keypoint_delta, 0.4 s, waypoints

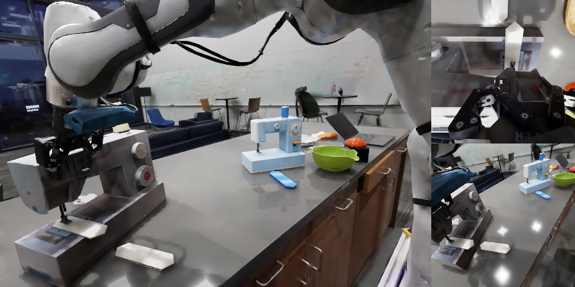R -351 166 468, -31 94 13, -38 1 -93, 72. Camera 414, -2 25 97, 100 7 0

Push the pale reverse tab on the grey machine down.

R497512502502501502499500493
